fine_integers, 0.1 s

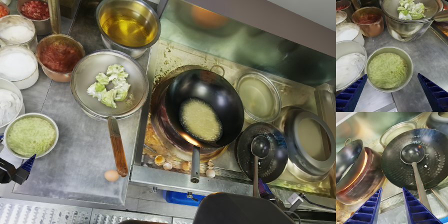R 269 -488 159, 90 -5 -43, -23 -89 -38, 42. L 244 421 187, 77 -29 -57, -36 -93 -1, 103. Camera 112 224 963, 40 -28 -87, 10 -93 35
26920,-48850,15895,-24240,6106,-15429,4237,24418,42118,18737,26050,-4914,13656,10340

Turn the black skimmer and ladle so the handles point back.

27982,-47737,15276,-22569,9836,-15413,4141,24418,42118,18736,26050,-4914,13656,10340
